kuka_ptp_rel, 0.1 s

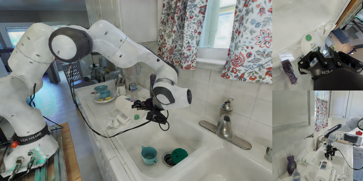R joints -33 47 8 -89 35 83 -108, 516 -59 120, -31 85 -43, -81 0 58, 41. Camera 171 -684 532, 46 80 -39, 85 -52 -8

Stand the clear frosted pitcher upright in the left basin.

PTP_REL {A1 0.06, A2 0.12, A3 0.02, A4 0.22, A5 -0.17, A6 -0.17, A7 0.03}
GRIP(41.0)
